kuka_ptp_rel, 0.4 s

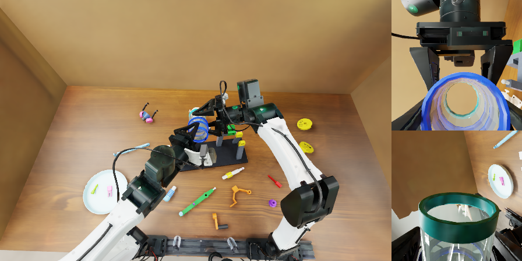R joints 19 107 102 -41 -67 64, 367 40 323, -6 96 -27, -32 -27 -91, 64. L joints -33 60 49 2 -3 68, 315 40 340, 84 -53 -15, -33 -27 -90, 58. Camera 12 40 895, 49 1 -87, 3 -100 0

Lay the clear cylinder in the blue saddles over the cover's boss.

R: PTP_REL {A1 0.01, A2 0.44, A3 0.90, A4 -1.22, A5 0.16, A6 -0.57}
R: GRIP(46.4)
L: PTP_REL {A1 -0.01, A2 -0.06, A3 -0.04, A4 -0.01, A5 0.45, A6 -0.16}
L: GRIP(46.3)
